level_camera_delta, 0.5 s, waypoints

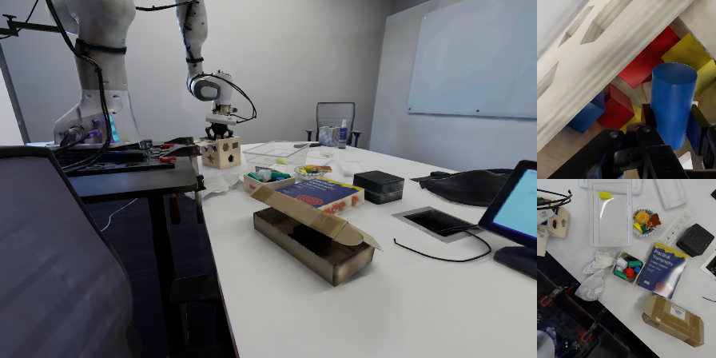R -254 219 1211, -18 97 17, -98 -15 -13, 28. Camera 315, 0 31 95, 100 0 0

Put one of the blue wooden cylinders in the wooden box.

R502516505500501501473
